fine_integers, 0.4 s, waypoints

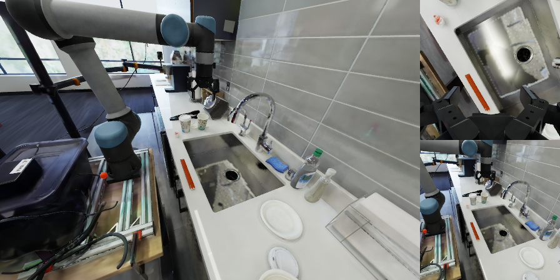R 414 37 343, 0 0 -100, 91 -42 0, 85. Camera 201 -607 565, 31 77 -56, 94 -34 5
41387,3713,34326,-26469,-16901,64,8491

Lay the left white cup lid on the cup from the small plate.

50706,-8688,30546,-27210,-15716,47,8500
